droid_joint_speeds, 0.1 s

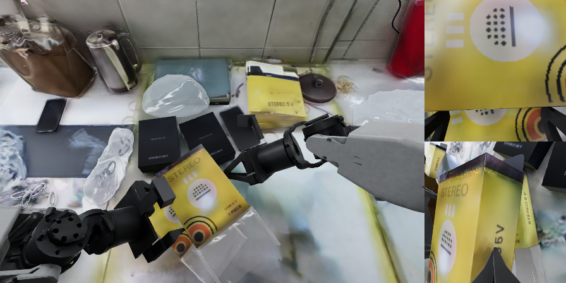R joints -53 -64 89 106 -91 -38 21, 430 -134 184, -6 77 -63, 53 -51 -68, 0. L joints 41 52 -88 -127 65 36 -29, 348 -6 168, 35 -53 -78, -83 -56 0, 90. Camera 254 -105 639, 49 2 -87, 1 -100 -1

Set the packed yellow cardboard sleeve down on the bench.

[0.07, -0.26, -0.01, 0.00, -0.05, 0.16, 0.08, 1.00, 0.17, -0.28, -0.06, 0.24, -0.13, 0.06, 0.33, 0.00]
